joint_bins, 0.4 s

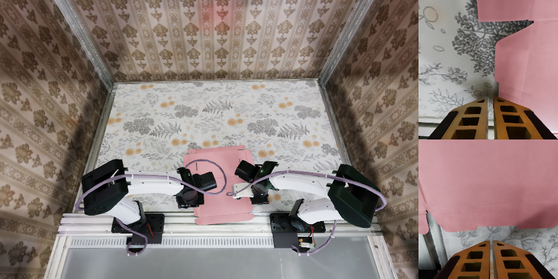R joints 56 75 33 -47 -1 -36, 98 -157 18, -2 2 -100, 100 3 -1, 0. L joints -69 87 41 -44 0 -74, 77 98 12, 0 0 -100, 8 -100 0, 0. Camera -169 0 946, 50 3 -86, 0 -100 -3

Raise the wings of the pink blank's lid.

128 129 127 129 128 128 0 128 128 128 128 128 128 0
